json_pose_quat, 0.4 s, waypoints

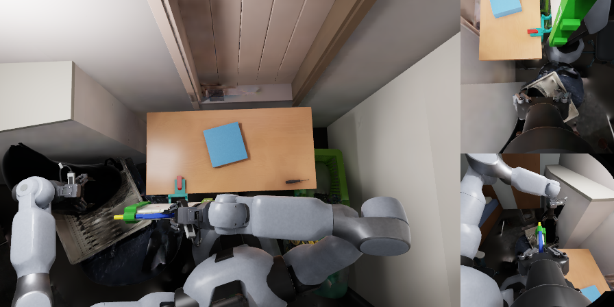R 292 144 381, 18 69 -70, 96 -26 -1, 14. L 465 432 142, -5 -16 -99, -96 28 0, 90. Camera 284 -81 1363, 13 -4 -99, -31 -95 0
{"right": {"position": [0.292, 0.144, 0.381], "rotation": [0.240, -0.734, -0.558, -0.303], "gripper": 0.014}, "left": {"position": [0.465, 0.432, 0.142], "rotation": [0.068, 0.597, -0.798, 0.050], "gripper": 0.090}}

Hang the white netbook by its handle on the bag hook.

{"right": {"position": [0.257, 0.160, 0.305], "rotation": [0.233, -0.734, -0.560, -0.305], "gripper": 0.000}, "left": {"rotation": [0.068, 0.598, -0.797, 0.050]}}
